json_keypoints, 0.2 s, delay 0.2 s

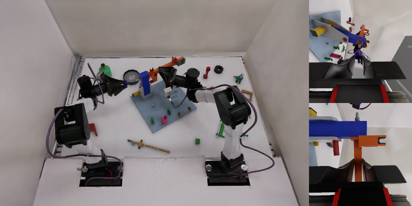R 464 14 196, 30 95 0, 0 0 100, 24. L 380 201 198, 53 -84 -12, 31 6 95, 26. Camera -169 41 950, 50 1 -87, -1 -100 -1
{"right": {"points": [428.2, -100.3, 196.1, 464.2, 14.2, 173.9, 464.1, 14.3, 217.9]}, "left": {"points": [316.9, 302.3, 212.2, 387.3, 202.7, 219.8, 373.1, 199.9, 176.6]}}

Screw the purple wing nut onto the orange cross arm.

{"right": {"points": [425.7, -93.3, 196.7, 457.4, 22.4, 186.7, 457.3, 22.5, 206.7]}, "left": {"points": [318.2, 284.6, 203.8, 380.5, 182.1, 214.6, 376.2, 179.4, 195.2]}}
